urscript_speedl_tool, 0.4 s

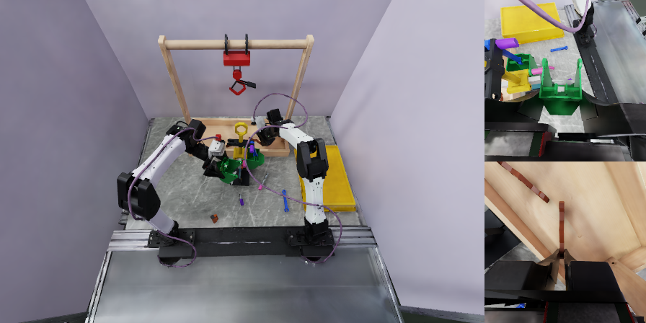R 116 907 680, -44 82 36, 61 -2 79, 10. L -70 723 412, 86 43 -26, -26 -6 -96, 70. Camera 968, 0 85 53, 100 0 0

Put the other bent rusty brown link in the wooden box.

speedl(in_tool([0.003, 0.000, -0.003, 0.00, 0.00, 0.00]), a=5) # right
rq_move(255) # right
speedl(in_tool([0.000, 0.000, 0.000, 0.00, 0.00, 0.00]), a=5) # left
rq_move(172) # left
